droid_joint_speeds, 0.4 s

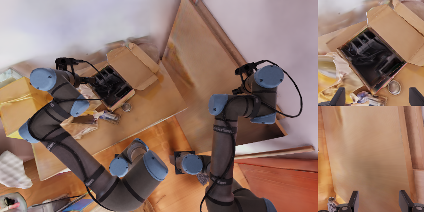R joints -96 -70 -90 -94 75 -24, 371 -468 1288, 27 -30 -92, 23 -91 36, 58. L joints -46 -72 -93 -85 73 41, 455 366 1273, 46 1 -89, 0 -100 0, 87. Camera 70 -1 1995, 30 -3 -95, -4 -100 2

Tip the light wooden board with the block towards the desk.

[-0.43, -0.31, 0.24, 0.16, -0.19, -0.69, 0.50, 0.00, -0.39, 0.39, 0.00, 0.00, 0.00, 0.01]
